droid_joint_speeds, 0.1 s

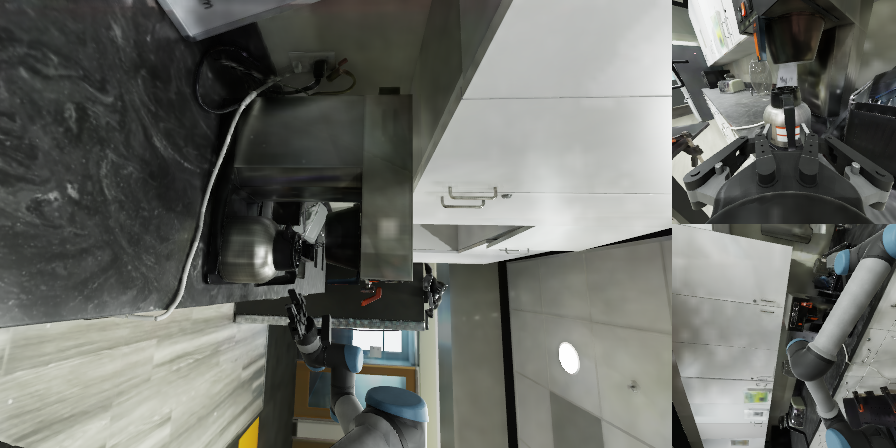R joints -229 -34 52 -34 -40 -164, 637 -238 147, 17 97 -17, 98 -18 -8, 45. Camera 186 550 342, 69 -72 -9, 7 -5 100

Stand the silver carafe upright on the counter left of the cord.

[0.01, 0.02, -0.03, 0.02, -0.01, -0.04, 0.46]
